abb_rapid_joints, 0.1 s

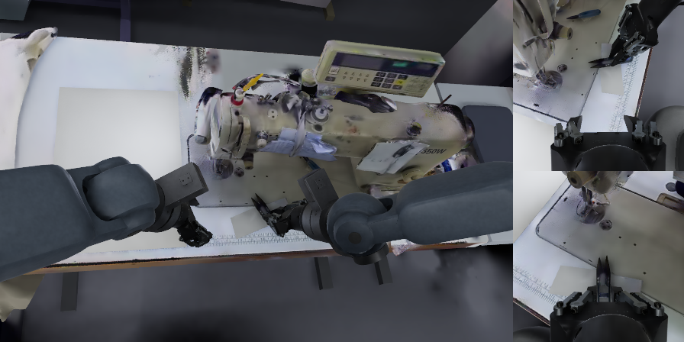R joints -139 -60 71 115 127 -4 39, 419 -65 14, 36 20 -91, 49 -87 0, 21. L joints 135 37 -75 -116 -74 26 8, 396 86 68, 17 -48 -86, -94 -33 0, 66. Camera 146 198 840, 40 -26 -88, -11 -96 24
T_ROB_R: MoveAbsJ [-139.1,-60.3,71.4,115.4,127.2,-4.0,38.7], vmax, fine, tool0;
T_ROB_R: g_MoveTo 20.7;
T_ROB_L: MoveAbsJ [134.9,36.7,-75.3,-115.5,-74.1,25.6,8.3], vmax, fine, tool0;
T_ROB_L: g_MoveTo 66.3;

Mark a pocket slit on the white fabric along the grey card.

T_ROB_R: MoveAbsJ [-138.5,-60.1,71.5,115.8,127.7,-4.3,38.9], vmax, fine, tool0;
T_ROB_R: g_MoveTo 11.4;
T_ROB_L: g_MoveTo 65.7;
